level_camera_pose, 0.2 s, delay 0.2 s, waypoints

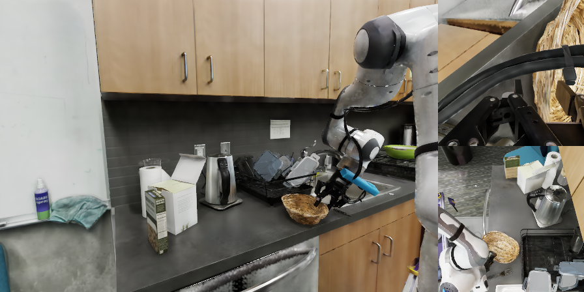R 403 359 818, -54 84 4, -84 -54 7, 44. Camera 523, 0 12 99, 100 3 0
R601590455446584504416446507044

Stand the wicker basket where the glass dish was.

R601589455446584504416446507001
